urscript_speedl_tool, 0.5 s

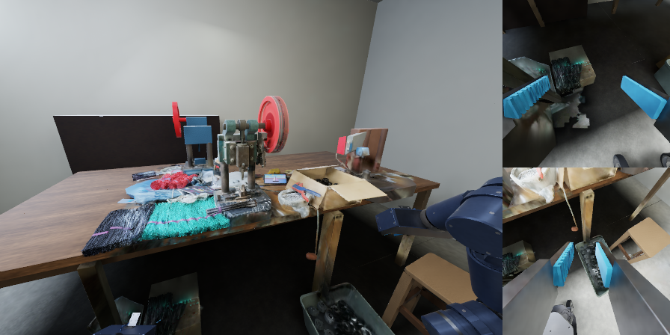R 424 344 431, 11 74 66, 99 0 -16, 27. L -396 773 437, 3 69 72, 100 -3 -2, 92. Base. Camera 463, 0 31 95, 100 -1 0

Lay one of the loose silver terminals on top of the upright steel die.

speedl(in_tool([0.000, 0.000, 0.000, 0.00, 0.00, 0.00]), a=5) # right
rq_move(182) # right
speedl(in_tool([0.000, 0.000, 0.000, 0.00, 0.00, 0.00]), a=5) # left
rq_move(1) # left
set_base([0.028, -0.004, 0.097])
